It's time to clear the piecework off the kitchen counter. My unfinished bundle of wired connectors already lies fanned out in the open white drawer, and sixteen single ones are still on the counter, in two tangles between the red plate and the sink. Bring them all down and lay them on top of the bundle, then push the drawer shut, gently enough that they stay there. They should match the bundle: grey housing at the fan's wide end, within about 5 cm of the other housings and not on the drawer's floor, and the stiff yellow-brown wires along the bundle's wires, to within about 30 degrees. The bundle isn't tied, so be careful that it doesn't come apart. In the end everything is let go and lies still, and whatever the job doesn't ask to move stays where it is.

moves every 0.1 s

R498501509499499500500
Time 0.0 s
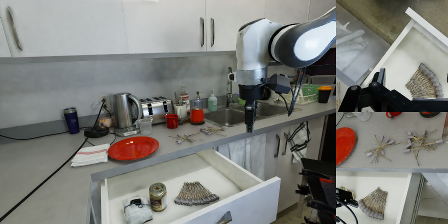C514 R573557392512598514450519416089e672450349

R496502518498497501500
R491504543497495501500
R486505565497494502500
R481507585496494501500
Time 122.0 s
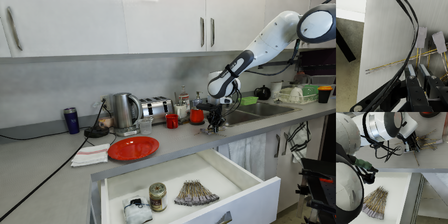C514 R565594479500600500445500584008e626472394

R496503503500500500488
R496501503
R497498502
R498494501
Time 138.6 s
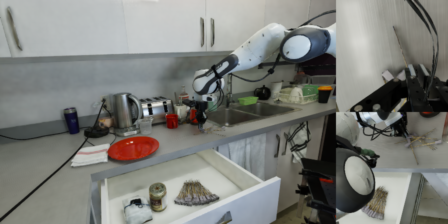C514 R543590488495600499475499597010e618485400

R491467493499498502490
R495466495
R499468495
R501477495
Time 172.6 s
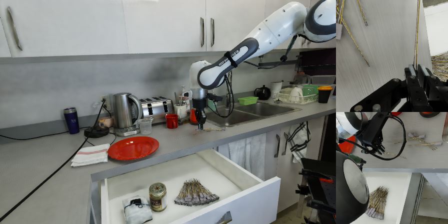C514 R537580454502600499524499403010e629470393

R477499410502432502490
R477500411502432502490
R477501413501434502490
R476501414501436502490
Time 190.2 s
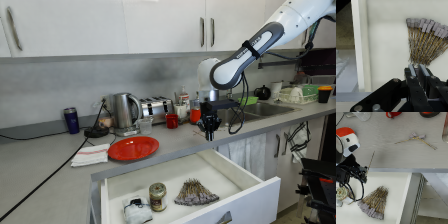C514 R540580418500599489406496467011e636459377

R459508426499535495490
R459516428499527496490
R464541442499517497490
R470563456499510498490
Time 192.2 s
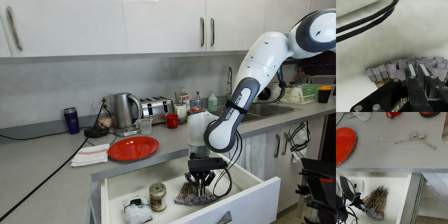C514 R525629395499599486400499496011e608484383

R495509504502499498490
R496508503
R498506502
R499503501
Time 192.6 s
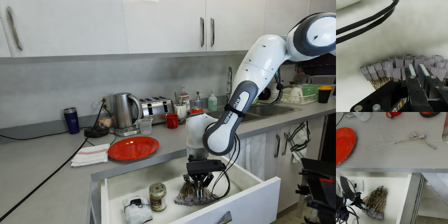C514 R524632396500599488400499495011e606486383

hold
R501498499
R502497499
R502498499
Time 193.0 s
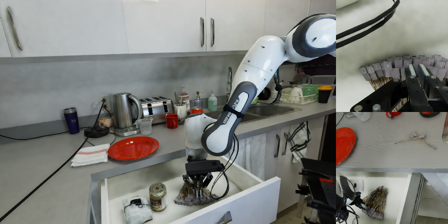C514 R524632396501599488400501496011e606487383

R502498499
R502498499
R502498500
R502498500
R502498500
R502498500500500501514
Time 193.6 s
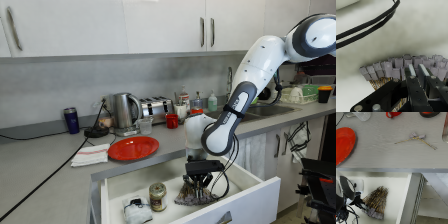C514 R524632396501599488400501496011e606487383

R502497500500500501511
R502496500500500501511
R502494499
R502486499
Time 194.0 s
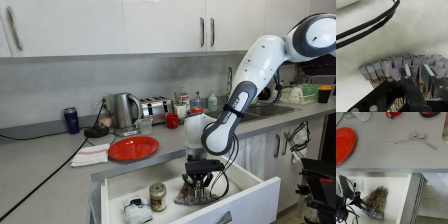C514 R523631396501599488400500496022e606486383

R503478499
R504456499500504499500
R505437498500508499500
R506418501501516498505
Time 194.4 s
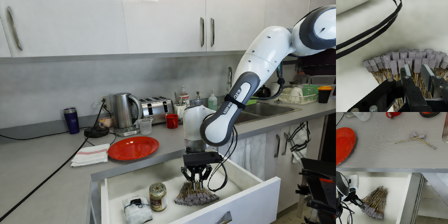C514 R522620397501599489400501500022e610480381

R508407502501523498505
R513405512501529497514
R517409521501532497509
R522422538501535498516
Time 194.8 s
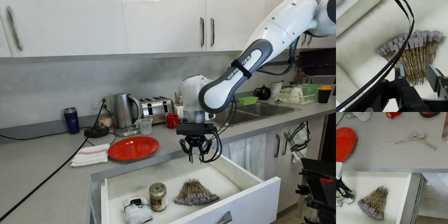C514 R524592403502600492404504528037e621468376

R524434551501537498509
R525453564500538498517
R524467572500539499510
R521481578500539499517
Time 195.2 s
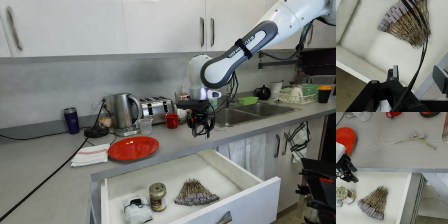C514 R533575424502600496422504562055e630462376

R519490582500540499509
R517495583499540500518
R513499584499539500510
R511501586500538500518
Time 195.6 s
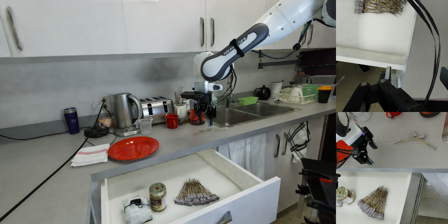C514 R543571450502600498453503588074e631464382

R509503587500538500509
R507503585500537501514
R505503583500535501506
R502504573500533502505
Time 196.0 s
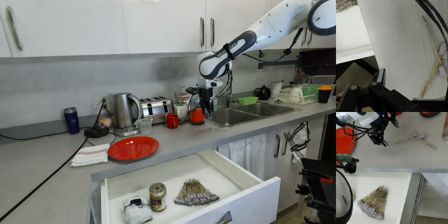C514 R551569475502600500489501599089e627469390

R498505564500531502500
R494506547500524502500
R490506535500518502500
R487507521499510502500
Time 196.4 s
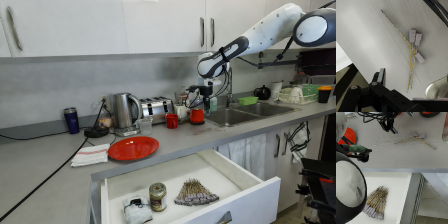C514 R554569489502600501514499599089e625475395

R486507512499505502500
R487507507499502502500
R488506505
R489506504
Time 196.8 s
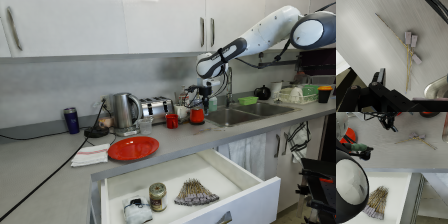C514 R553569490502600501517498599089e623476397

R489506504
R491506504
R494505503
R497503503
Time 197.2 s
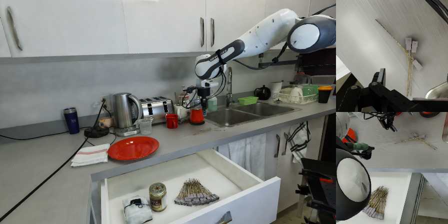C514 R550571491501600500517499598089e622478398

hold
hold
R501498499
R501498498
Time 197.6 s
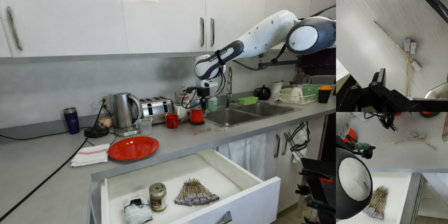C514 R550571492500600500518500598089e622479398

R501499498
R501499498
R501499498
R501499498
R501499498
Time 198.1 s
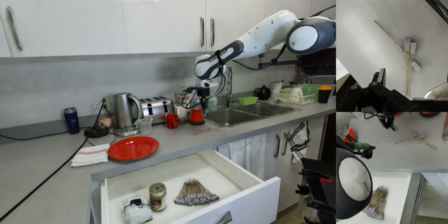C514 R550571492500600500517500599089e622479398

R501499498
R508504497499500500470
R516510495499501500470
R531524492499501500460
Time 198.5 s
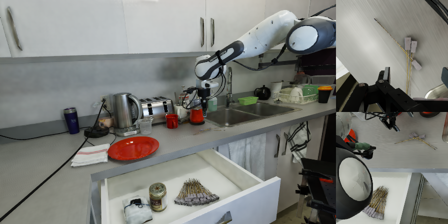C514 R552572491501600499517500599072e622479398

R543536490500501501460
R540543491501501501462
R532546490501501502471
R519536491501500502480
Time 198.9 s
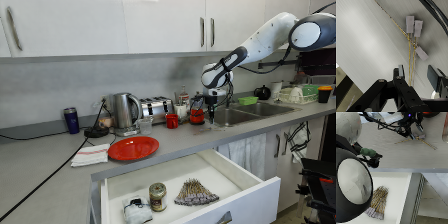C514 R562585490502600498518502598036e624477398

R509527493502500502489
R502514495
R499506497
R497502498
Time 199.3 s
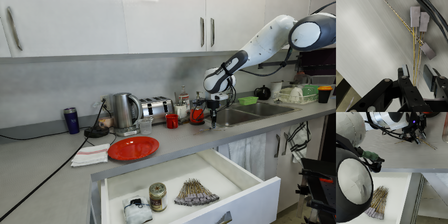C514 R565590489502600498518502598029e624477398

R497501498
R497501498
R497501498
R498501497
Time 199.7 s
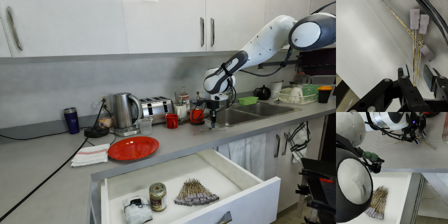C514 R564590489501600499518500598029e624477398

R500500497
R501499498
R501498499
hold
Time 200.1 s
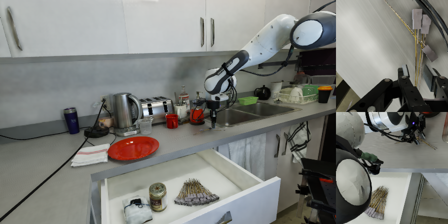C514 R564590488500600500518500598029e625476397

hold
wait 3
R501506501
R502511501
R501513501
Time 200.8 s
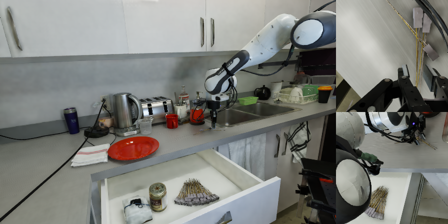C514 R564591488500600500518500598029e625476397

R500513502
R499510503
R498508504
R498506505
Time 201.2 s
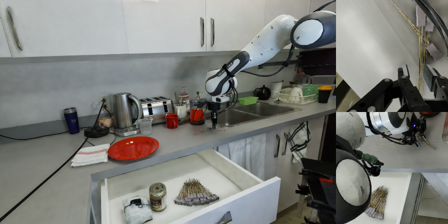C514 R565592487500600500518500598029e625476397

R498506505
R498505505500500500488
R497504505500500500488
R497501505500500500475
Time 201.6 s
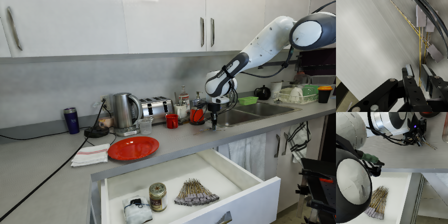C514 R565594488500600500518500598017e624477398

R497499504500500500484
R497499503500500500483
R498499501499500500492
R500496500
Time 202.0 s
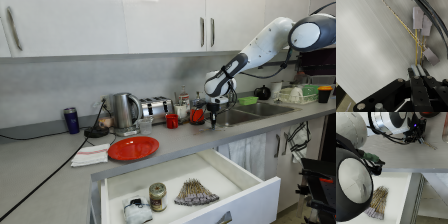C514 R564593489500600501518499598002e624477398

R501493499
R502484498
R502476496
R502467495
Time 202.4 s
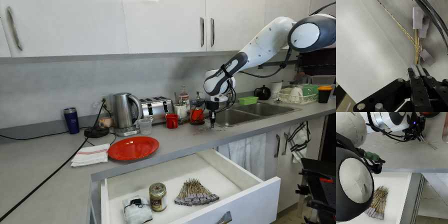C514 R563591490499600501518500598002e624477398

R504460494
R506463493
R509468493
R510479493
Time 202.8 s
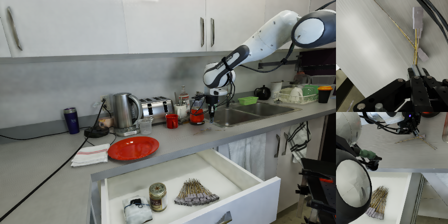C514 R561582490498600500518501598002e626475397

R510488493
R510493494500500497498
R510495494500500497498
R510495494500500497498
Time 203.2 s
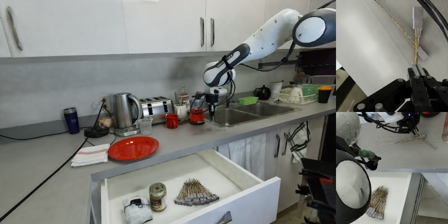C514 R562581490498600500518501598002e626474397

R510495494500500497498
R508495494
R505497495
R503499495
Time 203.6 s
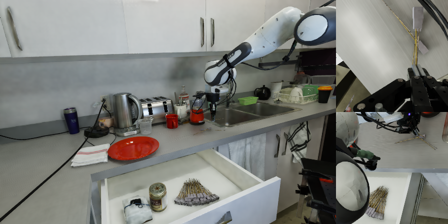C514 R564579489500600500517500598002e627473396

R501500497
hold
hold
R499501502
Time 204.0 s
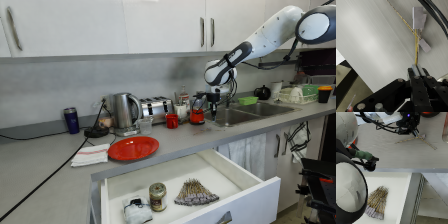C514 R564579488501600499518501598002e627472395

R499501502
R499501502
R499501502
R499501502
R499501502
R499501502
R499501502
R494501494500489500498
R490501487500478500498
R479501468499466501498
R470500451498459501498
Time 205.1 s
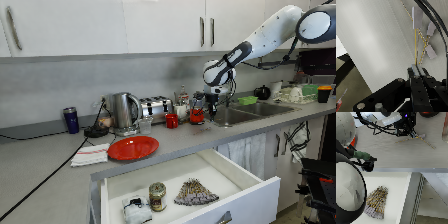C514 R561580484501600499498501600002e627472394

R463498434498454502498
R459497423498450502498
R459496419498448502498
R461496418498447502498
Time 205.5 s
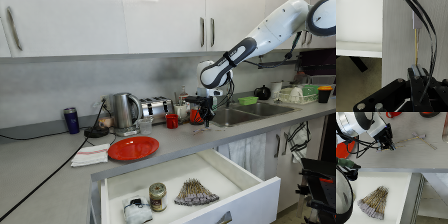C514 R547580462501600497451503587002e627469388

R462497420498447503498
R463497422498447503498
R463499423498448503498
R463500424499450503498
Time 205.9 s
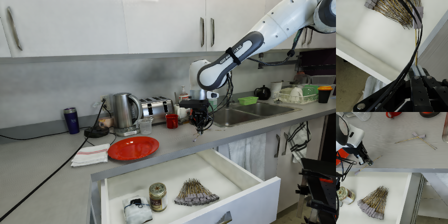C514 R534580438500600495414503551002e626466382

R462509426499453503498
R463517428499456503498
R471540444499467502498
R477561460499478501498
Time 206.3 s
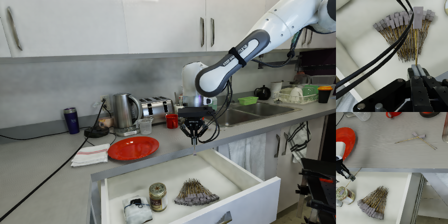C514 R523585415500600495401501514002e623467379

R485582484499488500498
R490593500499493500498
R490590514499496500498
R488582522500497500498
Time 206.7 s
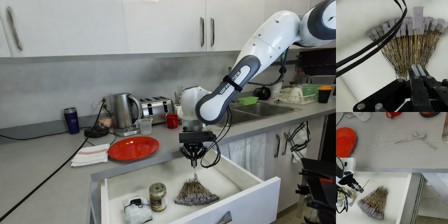C514 R522609412501600494400501508002e614477382

R486567523
R484555521
R485540516
R486530511
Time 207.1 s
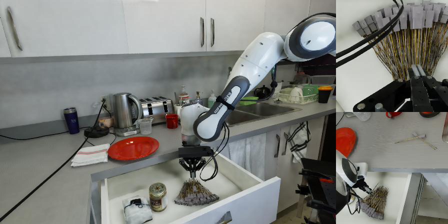C514 R521625416501600495400501508002e607487386

R488521508
R490517507
R492514506
R493512506
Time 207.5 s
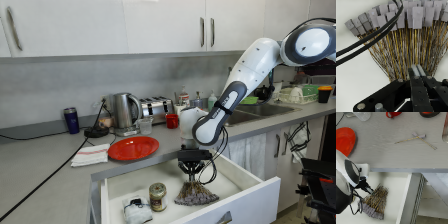C514 R520629417501600494400501508002e605490387

R493510506
R494508506
R494507506
R494506505
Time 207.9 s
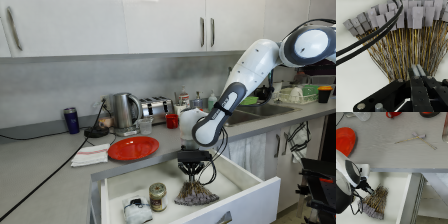C514 R519630417501600494400501507002e605491387

R494506505
R495506505
R497505504
R499503502
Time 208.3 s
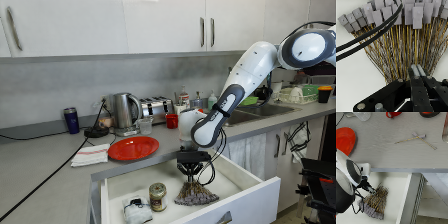C514 R518631418500600495400501506002e604492388

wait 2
R500497498
R501497498
R501498498
R501498498
R501498498
R501498498
R502498498
R502498498
R502498499
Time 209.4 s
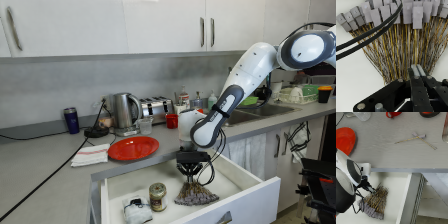C514 R517631419500600495400500506002e604493388

R502498499
R502498499499500500518
R502498499499500500518
R502496499499500500516
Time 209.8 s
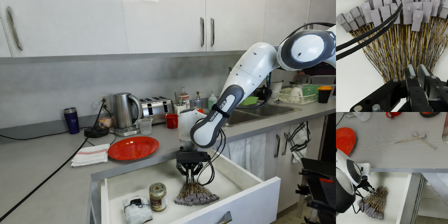C514 R517631418500600494400500506015e604493388

R502495500499500500507
R502487500
R502479499
R502458499500493501500
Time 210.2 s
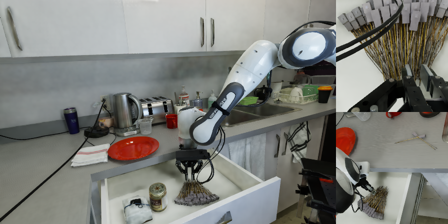C514 R517628419500600494400500505020e605491387

R503440498500486501500
R507421501500475501508
R511410505501467501508
R518408516501460502517
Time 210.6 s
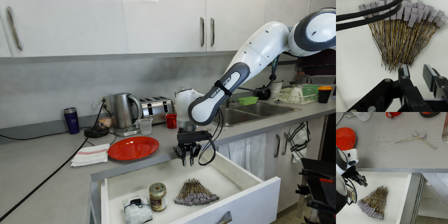C514 R516606420500600495402499480029e612481386

R523412525501456502510
R531425539501453502519
R536437550501451502511
R540455562501449502520
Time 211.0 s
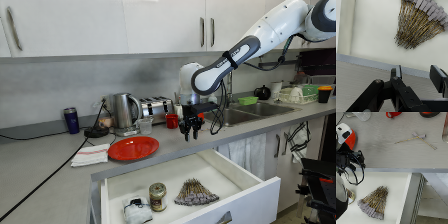C514 R524581433500600496422498437048e624470387

R541468569501448502512
R541481575501447502521
R538489577501447502513
R535493579501447502521
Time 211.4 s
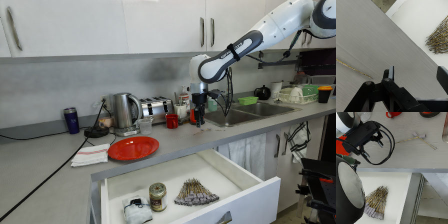C514 R539573456501600498465498406068e632468392

R532495580501448502515
R528498579501449502516
R524500577500451502508
R518502568500454501507
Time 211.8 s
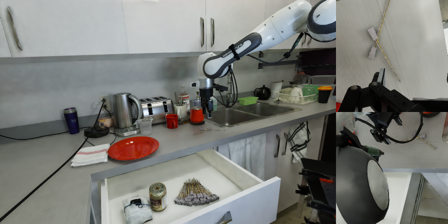C514 R552569478501600500516499401088e636470400

R512503560500456501500
R503505545500465502500
R497505534500473502500
R492506521500484502500
